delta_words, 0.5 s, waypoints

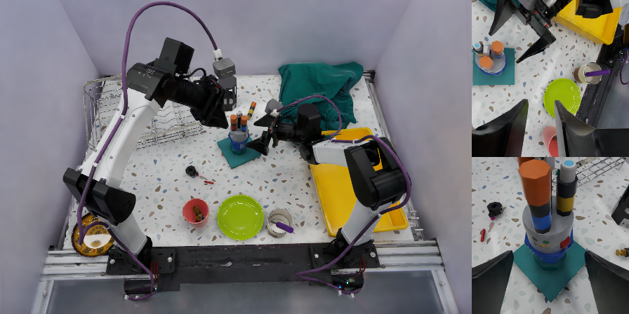R 49 827 553, -93 18 31, 32 1 95, 83. L -36 641 471, 76 63 15, 42 -31 -85, 28. Camera 961, 0 87 49, 100 0 0

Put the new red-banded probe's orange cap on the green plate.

R tipaway 0 open 1 L right 11 down 37 away 69 tipaway 19 cw 1 tipright 3
